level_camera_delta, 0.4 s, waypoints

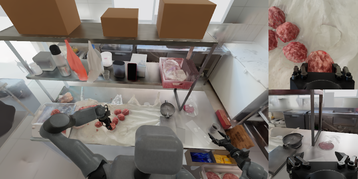R 643 921 424, -20 35 92, 98 0 22, 88. L -205 1078 550, 26 96 6, 23 0 -97, 60. Camera 1145, 1 72 70, 100 -1 0

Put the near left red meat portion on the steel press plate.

R500500500500500500501 L603413537504456473490
